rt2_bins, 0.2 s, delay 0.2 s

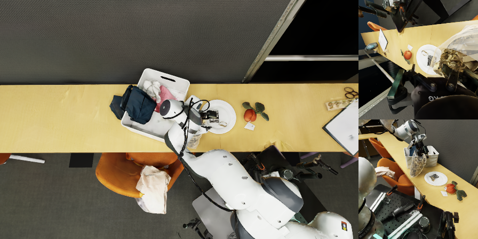R 646 22 189, -23 -58 -78, 38 69 -62, 88. Camera 455 310 1182, 26 -15 -95, -51 -86 -1

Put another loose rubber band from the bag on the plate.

0 128 127 133 130 127 129 1
